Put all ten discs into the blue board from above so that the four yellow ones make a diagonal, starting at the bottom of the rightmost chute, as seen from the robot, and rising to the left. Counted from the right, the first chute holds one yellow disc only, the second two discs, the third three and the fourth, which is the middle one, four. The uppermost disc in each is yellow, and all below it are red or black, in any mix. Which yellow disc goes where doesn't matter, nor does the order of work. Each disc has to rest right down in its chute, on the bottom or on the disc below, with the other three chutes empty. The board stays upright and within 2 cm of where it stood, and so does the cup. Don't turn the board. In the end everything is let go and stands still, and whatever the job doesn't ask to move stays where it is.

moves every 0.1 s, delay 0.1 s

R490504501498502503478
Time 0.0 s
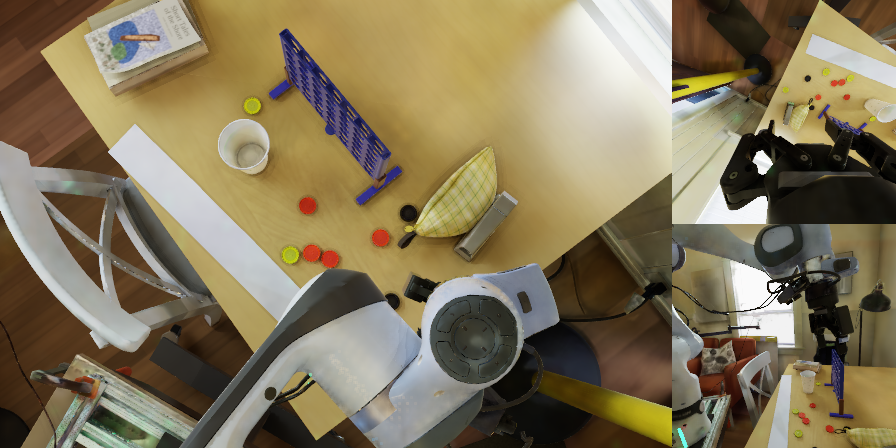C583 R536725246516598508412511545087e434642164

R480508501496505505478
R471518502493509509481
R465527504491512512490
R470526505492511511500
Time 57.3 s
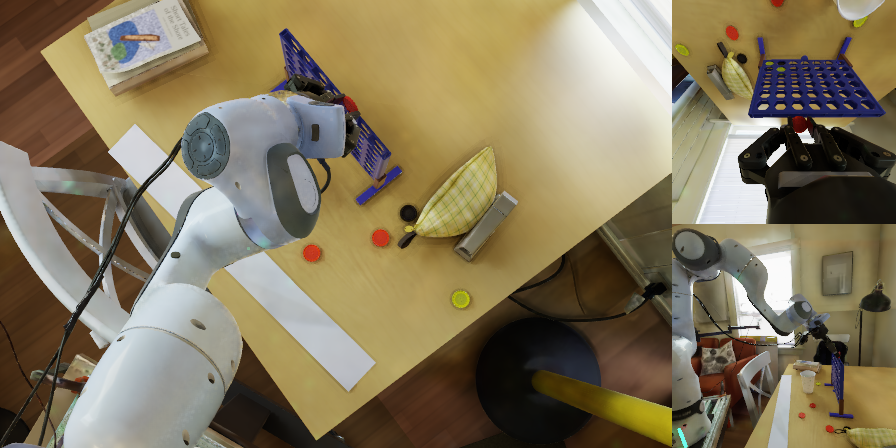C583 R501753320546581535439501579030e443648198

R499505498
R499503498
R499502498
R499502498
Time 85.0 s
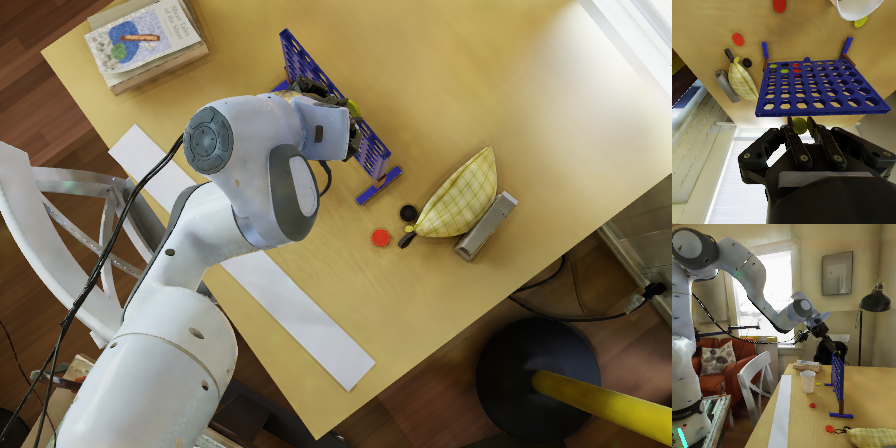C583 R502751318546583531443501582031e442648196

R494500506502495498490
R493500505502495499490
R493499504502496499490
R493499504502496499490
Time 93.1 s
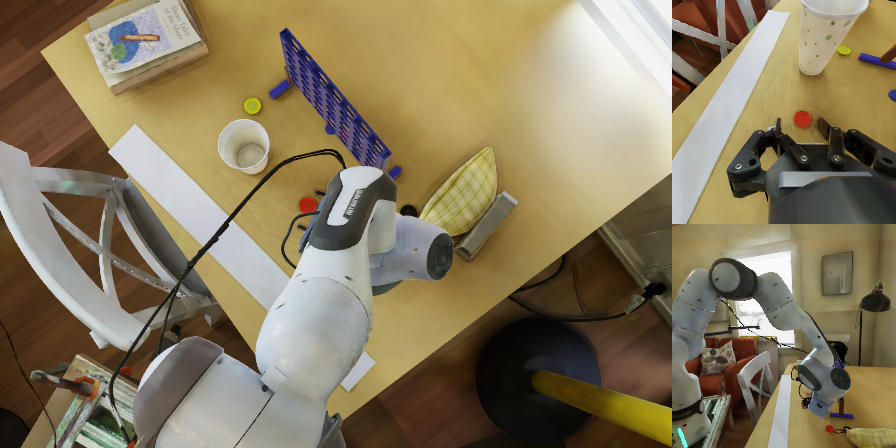C583 R482816290442576530547502588066e472671215

R494498509505502507500
R494499509505501506500
R495498508504500504500
R495498508504500504500
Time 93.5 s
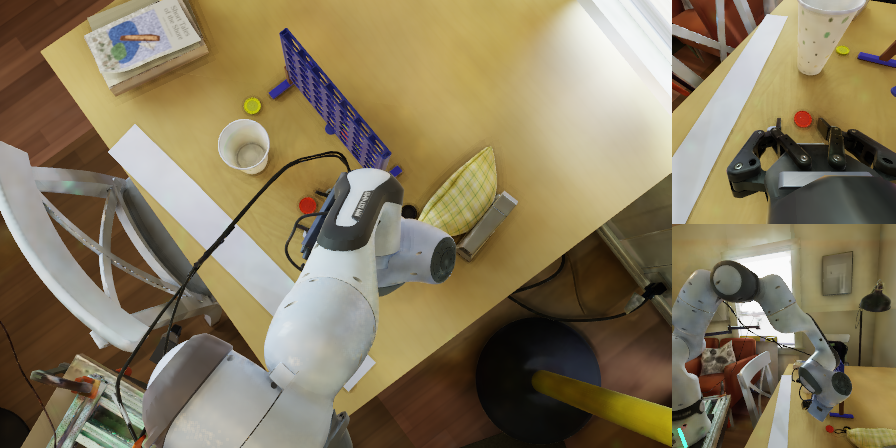C583 R482817290440574531549503587066e473673215

R495498508504500503500
R494498507504500503500
R494498507504500503500
R494498507503500503500
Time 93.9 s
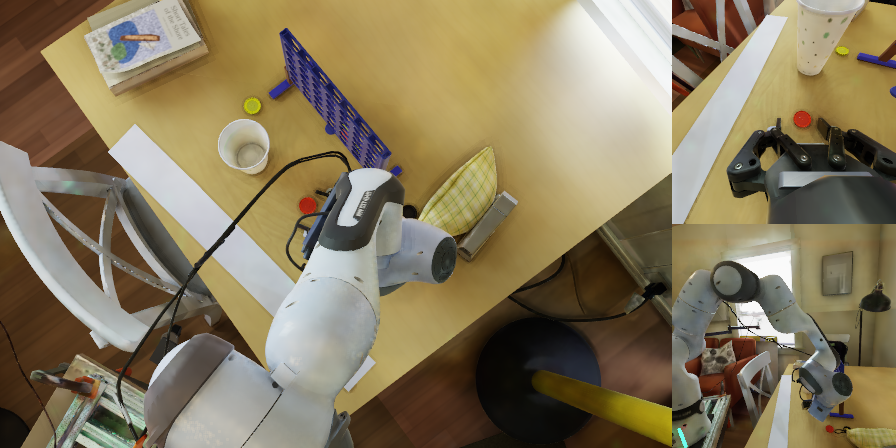C583 R482817290440573531548502587066e474673216

R495498506503500503500
R495498505502500503500
R495498505502500503500
R496498503
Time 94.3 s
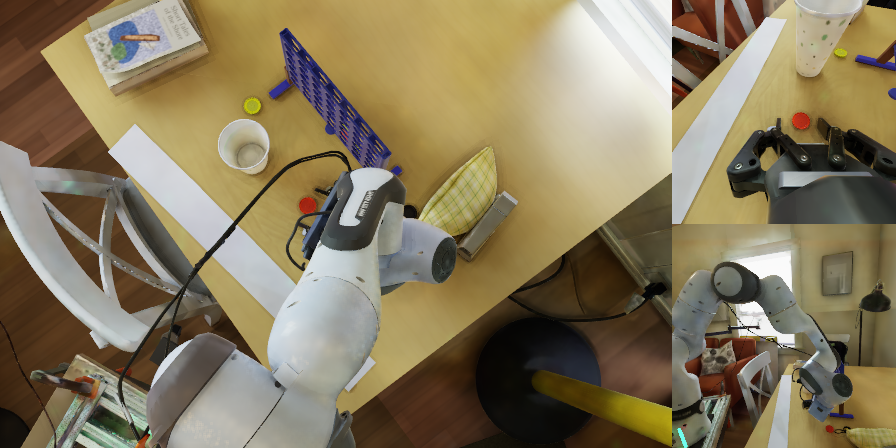C583 R481817291439572532549502587066e474674216

R497498502
R498498501
hold
hold
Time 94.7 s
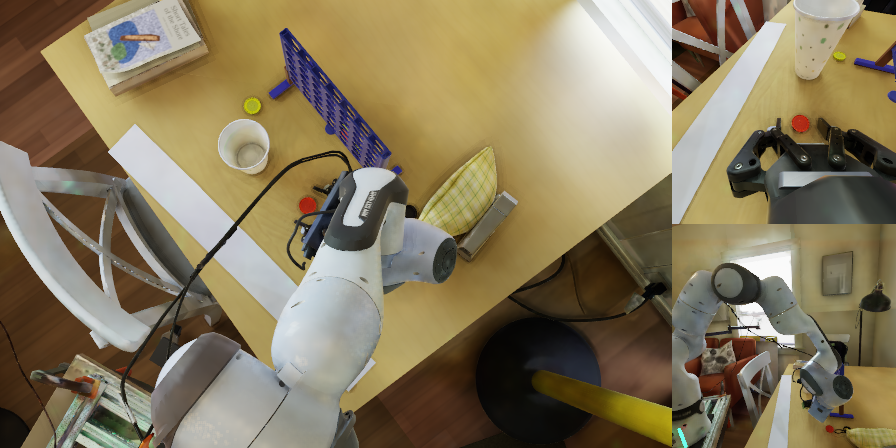C583 R480817292438571533549502587066e475674216

hold
hold
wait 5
R501498499500500499460
R501498499500500499460
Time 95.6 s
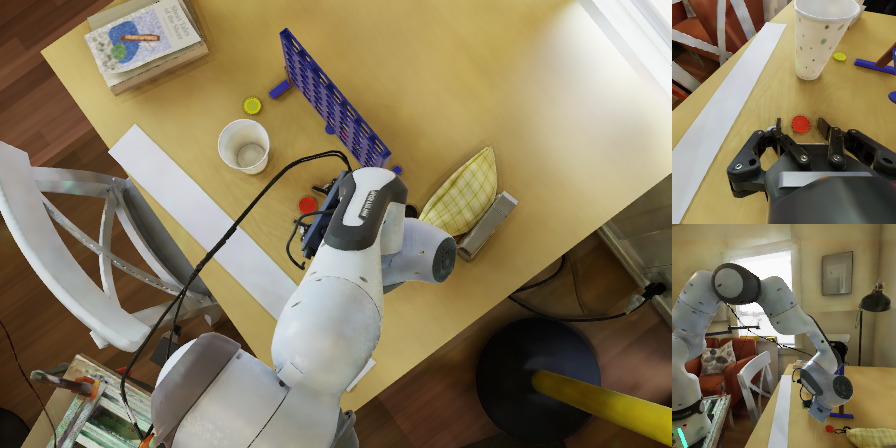C583 R480817292438571533549502587065e475674216

R500499499500500499460
R499500497500500500464
R499501496500500499473
R500502496499500499482
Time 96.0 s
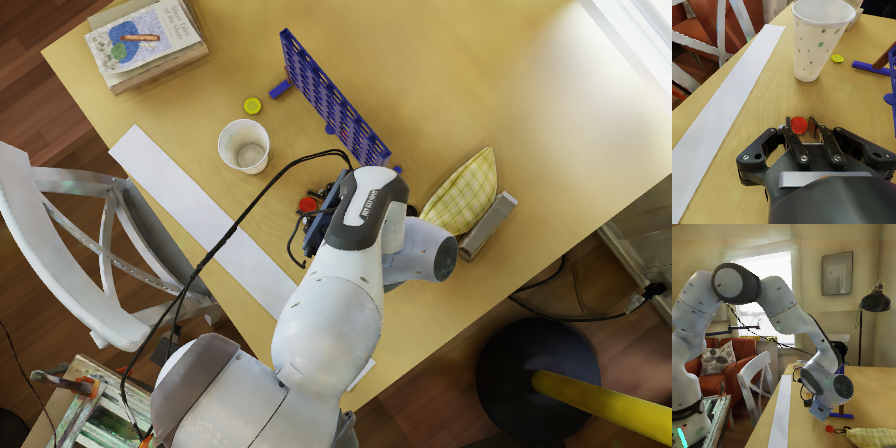C583 R481816293437570534548501587033e475674216

R500502496499500499487
R500502496499500499487
R500496497499500499487
R500490497
R500480498500498495490
R502470501500495491490
